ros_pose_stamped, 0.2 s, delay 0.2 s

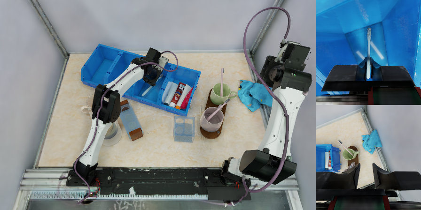R 310 -432 315, 67 -28 -69, -38 -92 0, 42. L 495 25 42, 40 -23 -88, -58 -81 -5, 9. Camera -159 -26 964, 49 2 -87, 0 -100 -3
right_pose: {position: {x: 0.3101, y: -0.4325, z: 0.3154}, orientation: {x: 0.902, y: -0.179, z: 0.386, w: 0.077}}
right_gripper: {position: 0.0420}
left_pose: {position: {x: 0.4954, y: 0.0251, z: 0.0420}, orientation: {x: 0.923, y: -0.302, z: 0.235, w: 0.049}}
left_gripper: {position: 0.0094}

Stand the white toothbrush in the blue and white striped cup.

right_pose: {position: {x: 0.3099, y: -0.4325, z: 0.3154}, orientation: {x: 0.902, y: -0.178, z: 0.386, w: 0.077}}
right_gripper: {position: 0.0421}
left_pose: {position: {x: 0.4895, y: 0.0402, z: 0.1320}, orientation: {x: 0.917, y: -0.264, z: 0.291, w: 0.068}}
left_gripper: {position: 0.0000}
